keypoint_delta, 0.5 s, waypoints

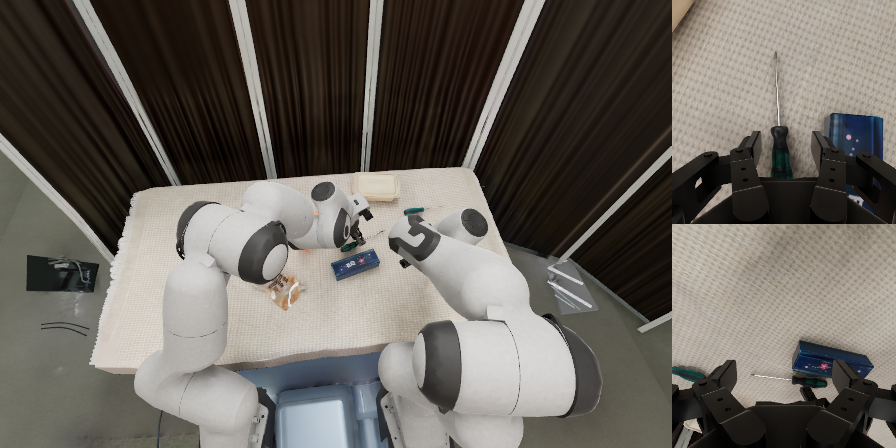R 228 978 560, -22 93 29, -79 0 -61, 85. L 70 1086 698, 33 93 16, 44 -1 -90, 45. Camera 1158, 0 82 57, 100 1 0

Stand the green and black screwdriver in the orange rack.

R500500500504501501496501496 L500511505507498503501498509
